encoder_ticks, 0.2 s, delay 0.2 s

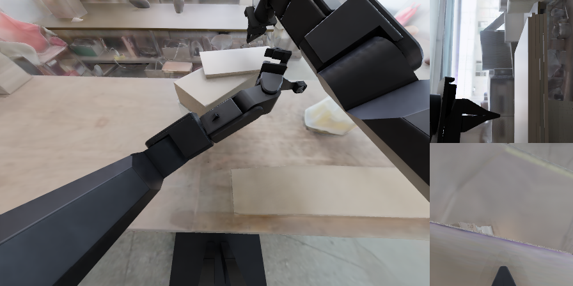R joints -78 11 49 -44 -54 0 77, 817 -113 321, 45 21 -87, 40 -92 -1, 0. L joints 46 7 -58 84 -53 -22 -49, 652 -168 303, 95 -30 1, 1 -1 -100, 99. Torso joints 42. Base. Camera 218 24 526, 50 0 -86, 0 -100 0
1158,2172,2606,1548,1439,2048,2919,0,2570,2128,1392,3003,1447,1802,1493,99,42,0,0,2048

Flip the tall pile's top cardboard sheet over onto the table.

1158,2165,2607,1548,1440,2048,2919,0,2570,2127,1391,3000,1449,1803,1493,99,42,0,0,2048
